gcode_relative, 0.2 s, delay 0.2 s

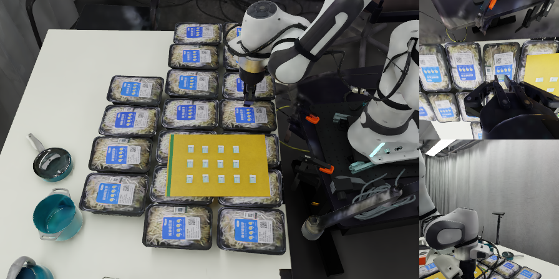R 395 -75 129, 1 -1 -100, 3 100 0, 24. Camera 485 667 1036, 2 -54 -84, -100 -4 0

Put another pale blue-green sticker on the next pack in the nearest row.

G91 G1 X4.6 Y-55.8 Z-2.9 A0.0 B0.0 C0.0 S0.0
